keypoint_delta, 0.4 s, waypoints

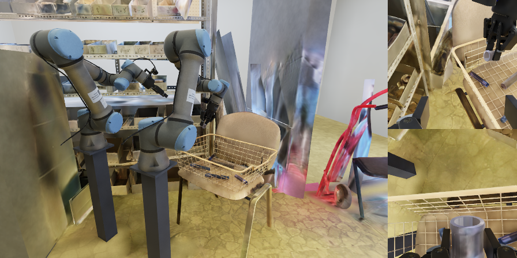R 65 387 1361, -44 90 -4, 67 36 65, 34. L -191 193 1377, 71 65 26, 38 -5 -92, 74. Camera 647, 0 29 96, 100 0 0

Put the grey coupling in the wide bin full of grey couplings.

R427433539473469501428457444 L549551506508484492531476491
